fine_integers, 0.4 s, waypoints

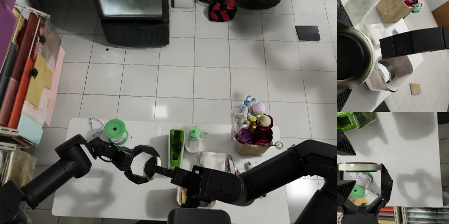R 289 99 251, 33 57 -76, 9 78 62, 46. L 313 130 182, -9 -78 -61, -88 35 -33, 93. Camera 70 51 1262, 41 3 -91, 3 -100 -2
28947,9935,25101,2731,26878,9182,4554,31270,13004,18246,12050,-21179,9629,9325

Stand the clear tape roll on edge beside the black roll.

29720,11809,22325,2707,26833,9293,920,31278,13007,18231,12035,-21177,9625,7582
